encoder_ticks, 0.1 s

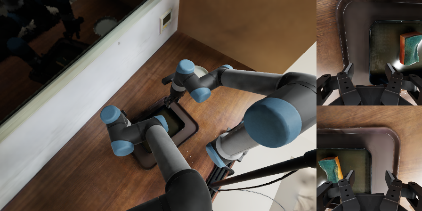R joints -204 -93 137 -133 -80 -8, 396 -231 107, 5 17 -98, -29 -94 -18, 59. L joints -214 -75 115 -123 -102 -15, 442 50 104, -23 -10 -97, -28 -94 17, 60. Camera 178 221 1065, 26 -37 -89, -82 -57 0
-277,993,3606,540,1138,1961,59,-385,1199,3361,646,884,1875,60

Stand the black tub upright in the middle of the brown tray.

-282,975,3591,572,1139,1955,85,-379,1185,3353,661,882,1882,85
